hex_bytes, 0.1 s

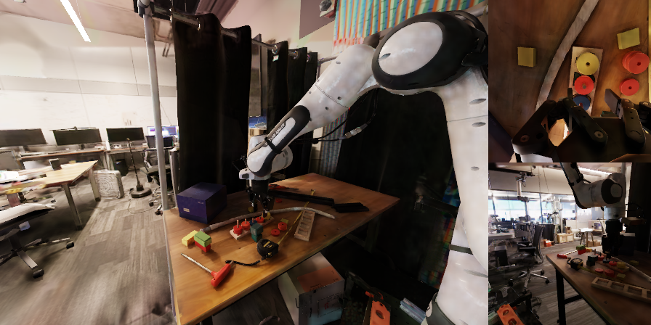R 60 399 657, 2 100 1, 65 -1 -76, 52. Camera 457, -1 24 97, 100 3 0

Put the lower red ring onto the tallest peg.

7FF7FD83E8008008005F9
